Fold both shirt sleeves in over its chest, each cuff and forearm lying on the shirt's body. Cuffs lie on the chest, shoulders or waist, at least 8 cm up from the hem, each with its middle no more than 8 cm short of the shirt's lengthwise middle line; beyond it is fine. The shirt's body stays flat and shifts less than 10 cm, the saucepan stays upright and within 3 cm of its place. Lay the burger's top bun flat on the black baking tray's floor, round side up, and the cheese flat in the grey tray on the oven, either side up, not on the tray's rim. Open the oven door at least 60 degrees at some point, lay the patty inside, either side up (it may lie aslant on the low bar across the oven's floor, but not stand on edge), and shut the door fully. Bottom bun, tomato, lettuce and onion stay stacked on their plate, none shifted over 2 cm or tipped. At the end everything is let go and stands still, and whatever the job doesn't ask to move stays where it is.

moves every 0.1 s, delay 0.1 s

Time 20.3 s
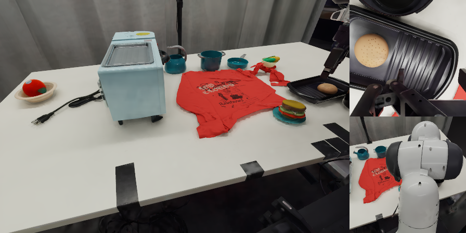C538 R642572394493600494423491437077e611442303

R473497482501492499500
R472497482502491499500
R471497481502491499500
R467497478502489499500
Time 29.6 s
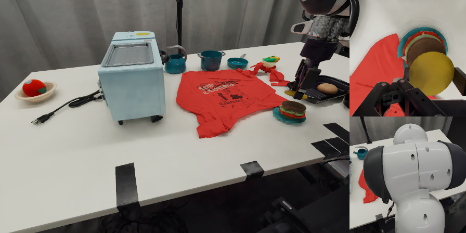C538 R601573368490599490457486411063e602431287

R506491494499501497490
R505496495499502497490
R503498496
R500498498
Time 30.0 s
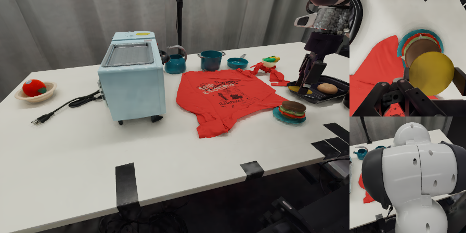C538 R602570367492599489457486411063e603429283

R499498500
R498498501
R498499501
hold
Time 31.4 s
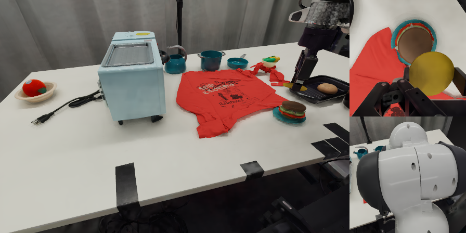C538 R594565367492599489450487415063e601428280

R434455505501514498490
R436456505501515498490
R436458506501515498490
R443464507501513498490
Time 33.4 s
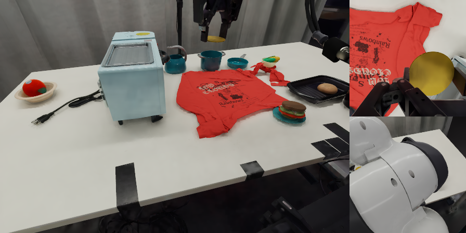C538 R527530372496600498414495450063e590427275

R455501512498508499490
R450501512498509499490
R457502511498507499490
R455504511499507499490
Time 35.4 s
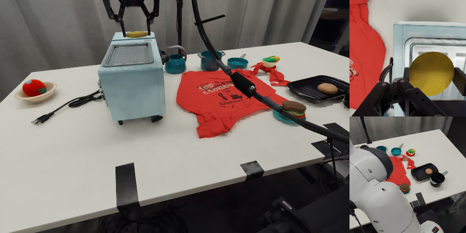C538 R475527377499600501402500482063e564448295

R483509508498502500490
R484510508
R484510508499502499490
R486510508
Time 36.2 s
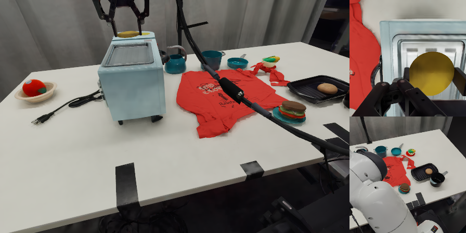C538 R470527378501600501401501485063e560453297

R496510506
R496509505
R496506504
R497503502
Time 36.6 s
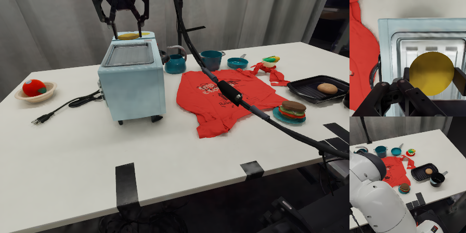C538 R469529379501600501401501485063e559455298

hold
R500498499
R500497498
R501498498
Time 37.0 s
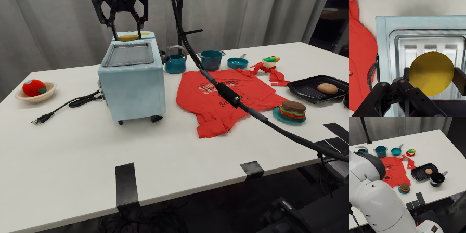C538 R469530380501600500401501486063e558457299

R501499498
R501500498
R501500498
R501500498
R501500498
R501500498
R501500498
R501500498
R501500498
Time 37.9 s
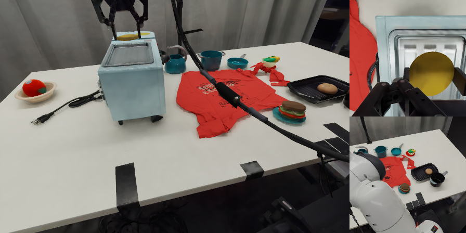C538 R468529380501600500401501485063e558457299

R501500498
R502499498
R501499499
R501499499
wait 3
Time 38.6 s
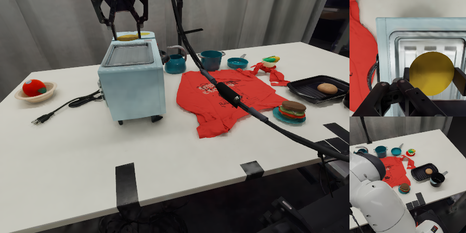C538 R469529379501600500401501485063e558456299

hold
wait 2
R496510508
R493519514
R492519514
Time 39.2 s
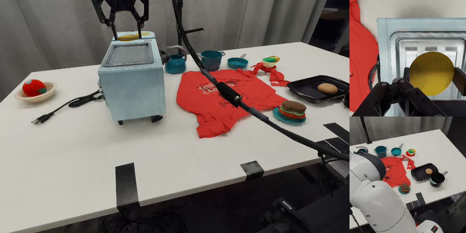C538 R469530379501600500401501485063e558456299

R489524517
R486525519
R485524520
R486522518
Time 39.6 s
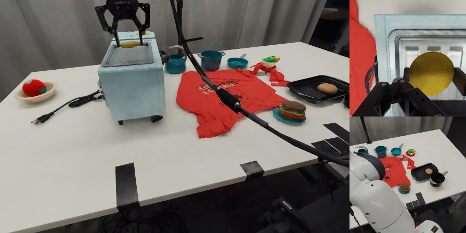C538 R469535381501600498401501485063e557459301

R488520517
R489517515
R490513513
R491512512
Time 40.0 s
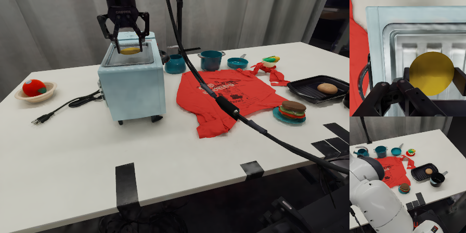C538 R468540383501600498401501485063e556463303

R491512511
R492513511
R492513511
R493510510
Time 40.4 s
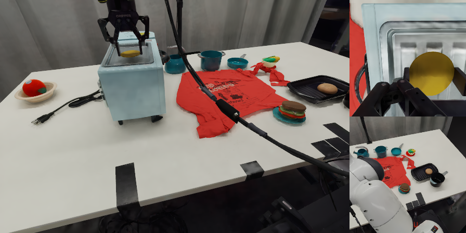C538 R467542383501600498401500485063e555464303

R493508510
R493506510502500501514
R493505509502500501512
R494505509502500501512
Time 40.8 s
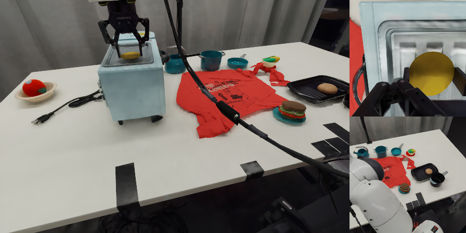C538 R467543384500600498401500485068e555465304

R494505509
R494505508
R495503506
R496502504
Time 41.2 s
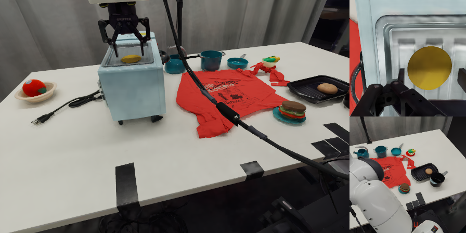C538 R466545385499600499401499485076e555466304

R498500502
hold
R500498499
R501498499
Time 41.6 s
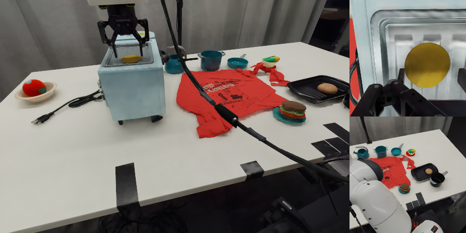C538 R465545386499600499401499485076e554468305

R502499499
R503500499
R503500500
R503500499
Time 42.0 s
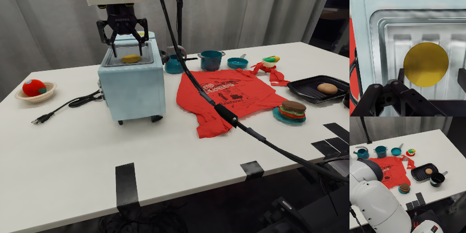C538 R465545386499600500401499485076e554468304

R502500499
R502500498
R502500498
R502500498
R502500498
R502500498
R502500498
R502500498
R501499499
hold
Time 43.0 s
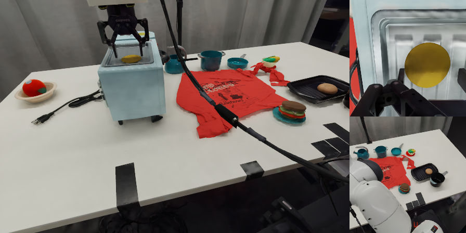C538 R465545386500600500401500485076e554468304

R501498499
R501498499
R501498499
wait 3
R502487500
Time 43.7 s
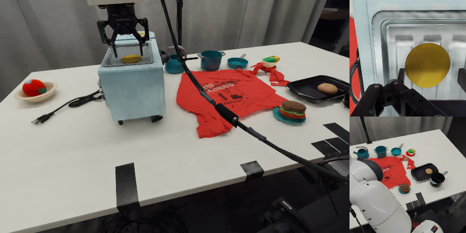C538 R465545386500600500401500485076e554467304

R503474501
R513470506498501507500
R521470512497501514500
R532480515495500522463
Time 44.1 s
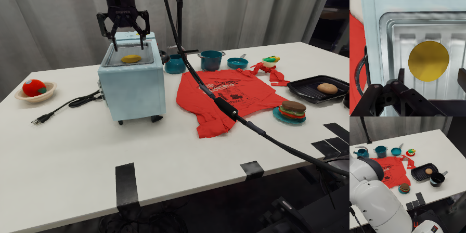C538 R467539387498600500401498486076e556464304

R541489516494499526463
R546496514494499528467
R547498511495499528477
R544500509496499528488
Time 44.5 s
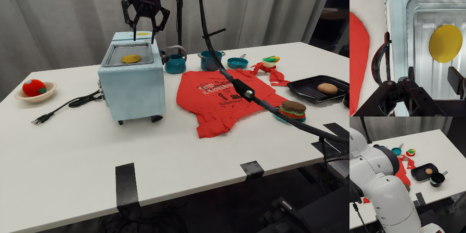C538 R479535394474596495404474488047e571453305

R541500509497499528500
R536504510498499528500
R530507511498500527500
R519506510500501521500
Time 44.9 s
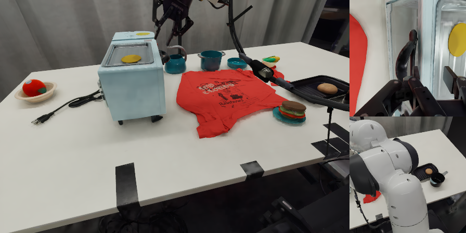C538 R492536396449585489415448489040e584446304

R512508510500501519500
R505507510501501517500
R503506511501501516500
R502507515501502515500
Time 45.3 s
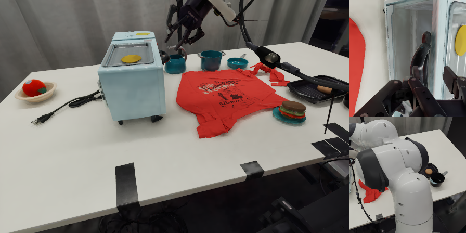C538 R498539396436575487425434490040e591445306

R500506516501502512500
R499506517501502511500
R497505517501502510500
R497505517501502511500
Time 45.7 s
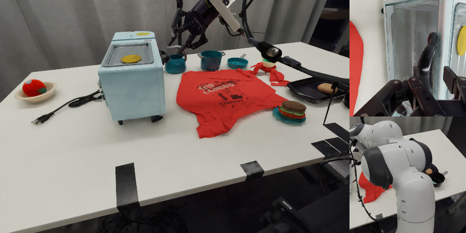C538 R501542396430570486431428491040e594446308

R498505517501502511500
R499505517501502510500
R498502516502502508500
R497500515502502507500
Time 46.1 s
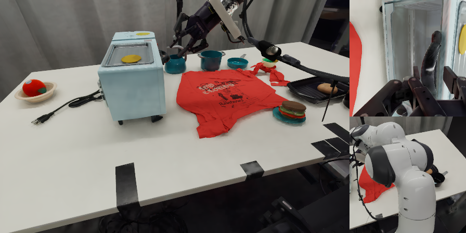C538 R501544397426565486435424492040e596448309

R495497514502502506500
R495496514502502505500
R496496514502502504500
R496497514502502504500
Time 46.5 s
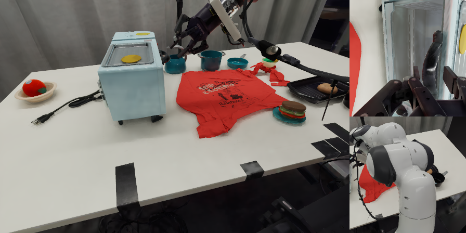C538 R501544397424564486437423491040e597449310

R497498514502502504500
R497499512501502503500
R497500509
R497500505
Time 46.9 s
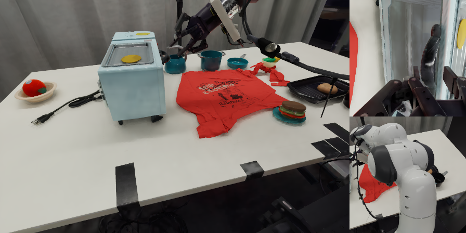C538 R501544400422562488439421491040e597449311

R497500502
hold
hold
hold
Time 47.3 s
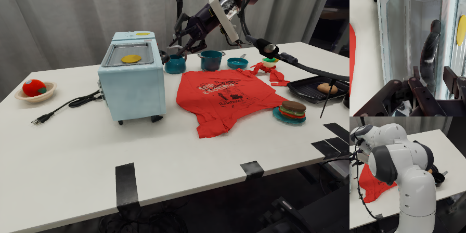C538 R500544401422561488440421492040e597451312

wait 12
R502500499
R498503499
R494507498
R494506498
R492508497
R491509498
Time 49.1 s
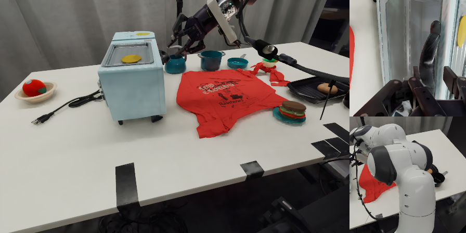C538 R499544400422562488439421491040e596451312

R491510499
R493509500
R493510501
R492510501
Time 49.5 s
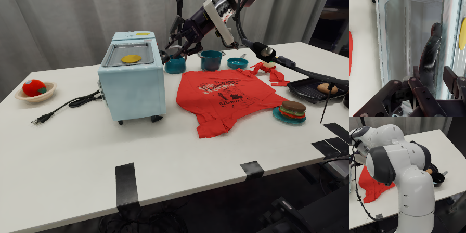C538 R497546399423562488439422490040e595451312

R491510502
R492508502
R494506503
R496504504
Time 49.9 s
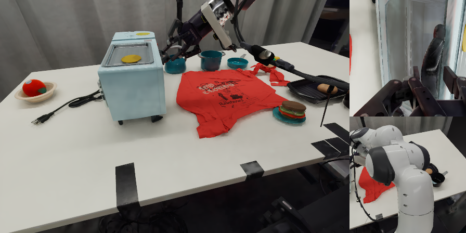C538 R495548398423562488438422491040e595452313

R497503504
R497502504
R497502504499500501460
R497501504499500501460
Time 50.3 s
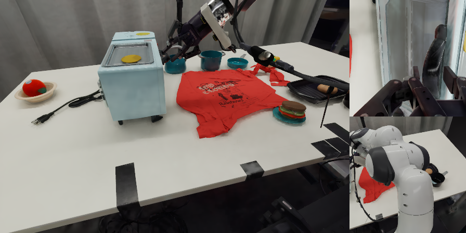C538 R495548399423562488438422491038e595452313

R497500503500500501464
R498500501500500501474
R498500501500500501475
R498500501500500501475
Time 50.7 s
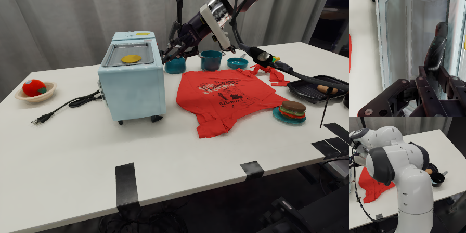C538 R495549399422562488439421491024e595453314

R498500501500500501475
R498500501
R498500501
R498500501
R498500501
R498500501
R498500501
R498500501
R498500501
R498500501
R498500501
R498500501
R498500501
R503501502499500503490
R508502503499500506490
R515505504498500510490
R521507505499499513490
R525510506499499514490
R528512506500499515490
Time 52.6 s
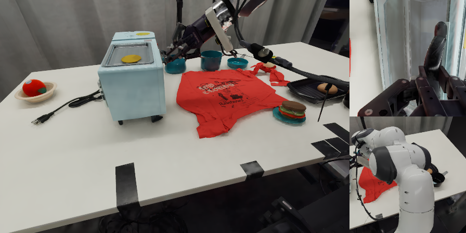C538 R497549400418555487445417494024e597455315

R529514506500499513490
R529516506501500511490
R528517506501500507490
R525517505502500504490
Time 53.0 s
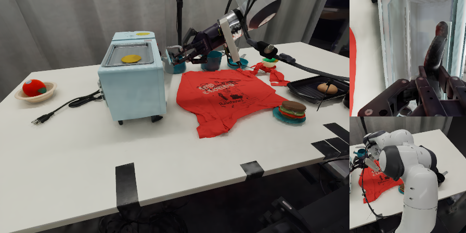C538 R504552401411544486456410496024e604459318

R517512504
R510508502
R506504501502500500540
R504503501502500500540
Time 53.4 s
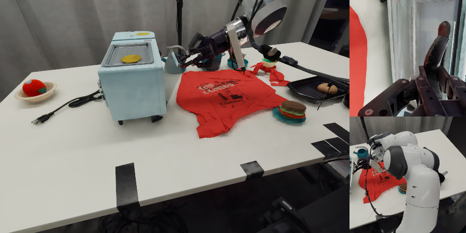C538 R509555402410542486458409496024e607461320

R504502501502500500540
R503501499501499500540
R502498499502499501540
R501497499501498501535
